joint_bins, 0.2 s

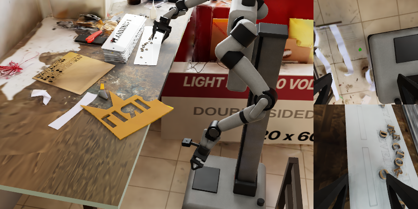R joints -31 71 -44 -90 27 -29 -55, 486 -235 19, 18 79 -59, 97 -2 25, 52. L joints 51 36 3 -110 9 32 -5, 172 261 -372, 29 -5 -95, -18 -98 -1, 90. Torso joints 703. Base. Camera 58 1658 1037, 18 -78 -60, -97 -22 0

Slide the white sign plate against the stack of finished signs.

128 128 128 128 128 128 128 146 128 128 128 128 128 128 128 254 128 134 133 128
